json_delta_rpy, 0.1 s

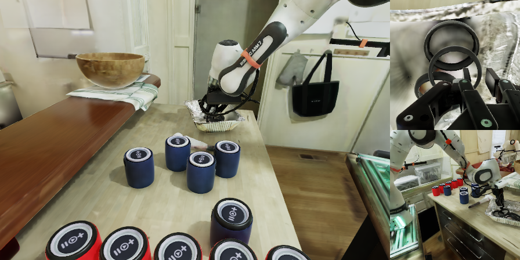R 698 -213 58, 22 -22 -95, 79 61 4, 23. Camera 372 624 440, 38 -80 -45, -89 -45 4

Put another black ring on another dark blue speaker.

{"arm": {"position": {"x": 0.6, "y": -0.4, "z": -2.5}, "grip": 0.26}}
